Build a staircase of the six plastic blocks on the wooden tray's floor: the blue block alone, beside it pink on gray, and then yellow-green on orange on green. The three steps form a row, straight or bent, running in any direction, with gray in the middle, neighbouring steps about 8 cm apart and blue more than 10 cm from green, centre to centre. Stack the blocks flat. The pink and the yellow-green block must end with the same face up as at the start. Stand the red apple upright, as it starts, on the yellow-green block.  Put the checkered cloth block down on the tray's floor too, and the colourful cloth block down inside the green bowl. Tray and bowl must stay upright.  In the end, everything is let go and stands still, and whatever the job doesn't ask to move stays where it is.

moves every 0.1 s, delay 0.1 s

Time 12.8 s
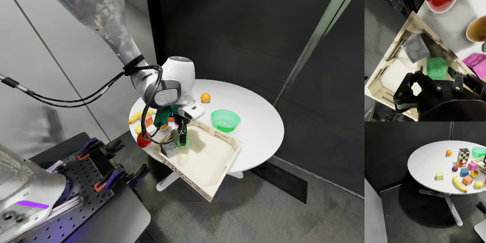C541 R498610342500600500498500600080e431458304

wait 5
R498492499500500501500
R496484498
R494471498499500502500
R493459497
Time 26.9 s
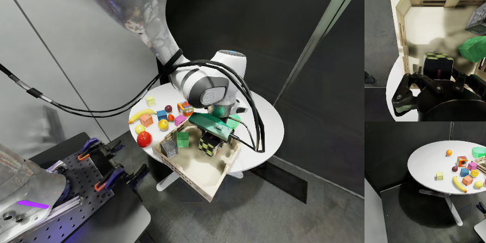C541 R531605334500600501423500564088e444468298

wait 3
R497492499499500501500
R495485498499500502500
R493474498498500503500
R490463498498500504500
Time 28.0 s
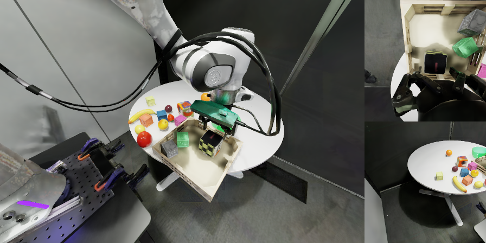C541 R530587339499600499424500565088e437461299

R456467569500513502500
R451486577500516502500
R450501580500519502500
R451508579499520502500
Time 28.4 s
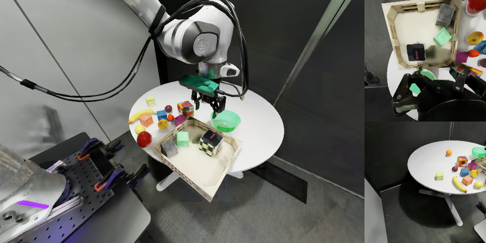C541 R520581360500600499432500573088e432458304

R454511578499521502500
R459512578500521502500
R467516574500518501500
R473520570500516500500
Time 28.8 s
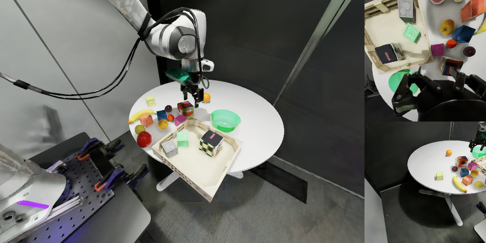C541 R506585384499600499446500584088e430461314

R482526556500512500500
R490531543500509499500
R499529526500507499500
R504525513500505498500
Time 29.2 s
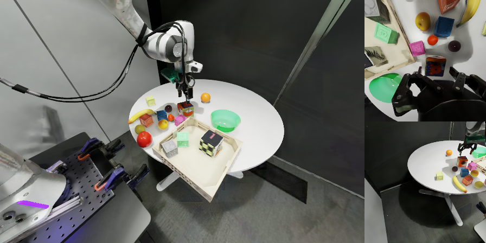C541 R499592399498600500453499588088e430467321

R506515506500504498500
R505507502500503498500
R503501502
R501498502
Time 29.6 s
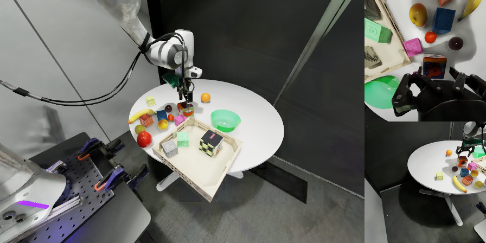C541 R500597400499600501455499589088e432470324

R501498502
hold
hold
hold
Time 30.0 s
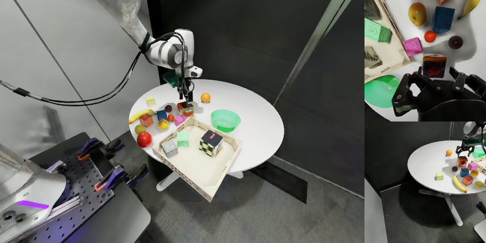C541 R500596401500600500456500590088e432470324

hold
hold
hold
hold
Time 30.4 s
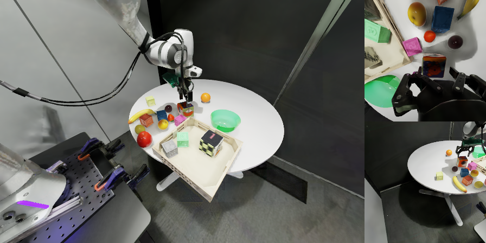C541 R501596401500600500457500590088e432470324

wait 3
R502502499500502501500
R504505499500504501500
R504505500500503501500
R503505501
R501504502
R501503502
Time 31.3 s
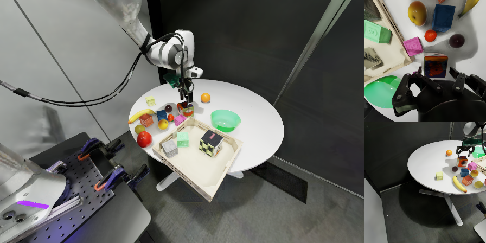C541 R502597400500600500459500591088e432471324

R503507505501501500500
R505513507502501499500
R506518508503501498500
R506522507503500498500
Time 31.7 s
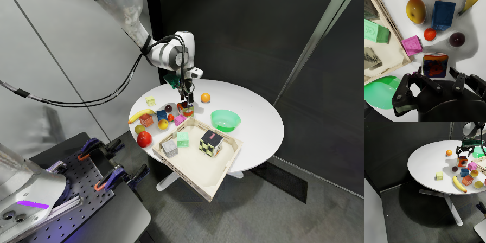C541 R503599402501600501459499591088e433473325

R504520505
R503516503
R498511499499500501500
R494508494497500503500
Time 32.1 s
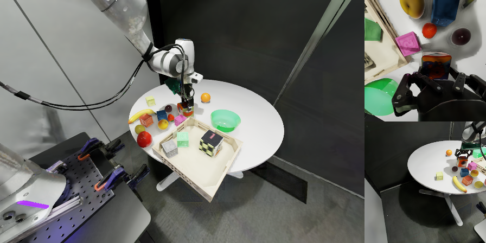C541 R503605402502600502460499591088e434475326

R495504495497500502500
R496501496497500502500
R497500497
R497499497
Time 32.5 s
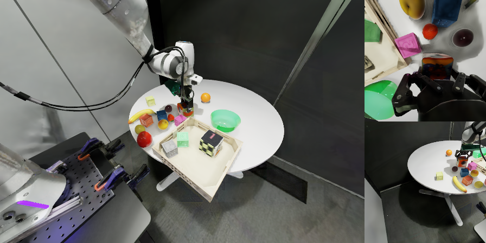C541 R502606402501600501460499591088e435476327

R497499497
R497500497
R498499498
hold
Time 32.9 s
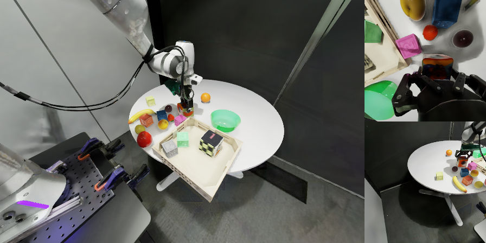C541 R502606401500600500460500591088e434476327

hold
hold
hold
hold
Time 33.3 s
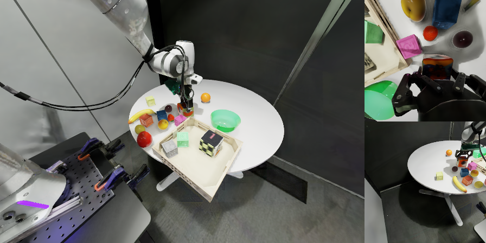C541 R502606401500600499460500591088e434476327

R500500500500500500460
R500500500500500500460
R500500500500500500460
R500501500500500500460
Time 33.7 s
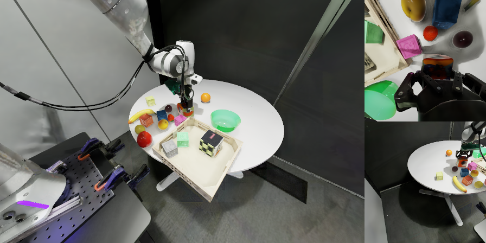C541 R502606401500600500460500591069e434476327

R499501499500500500460
R499501500500500500460
R499501499500500500460
hold
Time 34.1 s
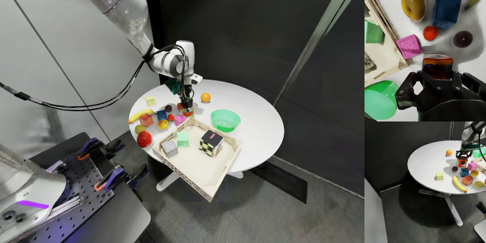C541 R502606401500600499460501591069e434476327

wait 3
R498493498
R497484496499500501490
R496472495
R495460494498500502490
R500439493
R505423491
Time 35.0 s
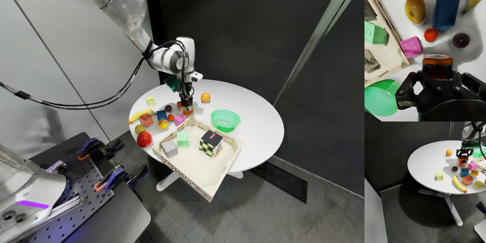C541 R502599400499600497460502591069e433472325

R522419481501499501490
R537422471501498501490
R555443458502496502490
R567463451502494502490
